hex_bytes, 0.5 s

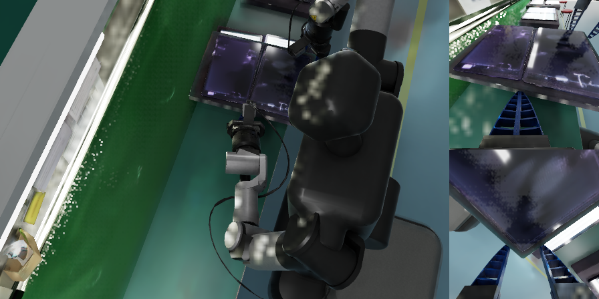R 306 1489 958, -5 100 -4, -55 1 84, 58. L 73 1499 736, 3 52 85, 100 0 -4, 0. Camera 1561, 0 93 38, 100 0 0

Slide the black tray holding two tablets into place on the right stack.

7EF7FF76F8158067F800080A7F96FF8027FA82298E
